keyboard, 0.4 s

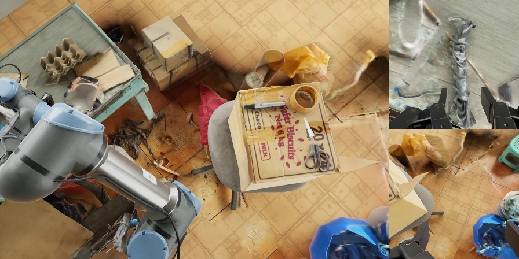R 584 749 -84, 20 88 44, 90 1 -43, 87. L -581 1235 339, 0 100 0, 39 0 92, 41. Camera 1297, 0 97 22, 100 0 0

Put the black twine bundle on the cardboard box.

L> a1 f23 q2 x1
